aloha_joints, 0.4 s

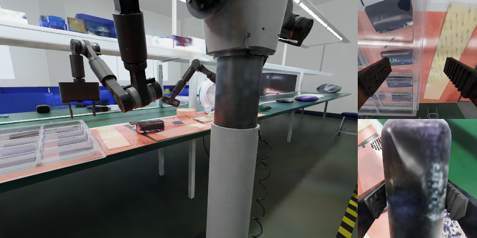R joints -66 85 67 -103 28 90 -15, 533 -82 120, 36 44 -82, 74 -68 -4, 60. L joints -114 -107 86 -107 21 128 11, 473 439 97, 0 0 -100, 0 -100 0, 80. Camera -361 573 237, 76 -61 -21, -63 -78 0
[-1.985, -1.862, 1.497, -1.864, 0.372, 2.240, 0.184, 1.00, -1.151, 1.486, 1.170, -1.805, 0.494, 1.579, -0.256, 0.75]

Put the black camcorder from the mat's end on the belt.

[-1.985, -1.862, 1.497, -1.864, 0.372, 2.240, 0.184, 1.00, -0.987, 1.565, 1.150, -1.453, 0.424, 1.514, -0.180, 0.61]
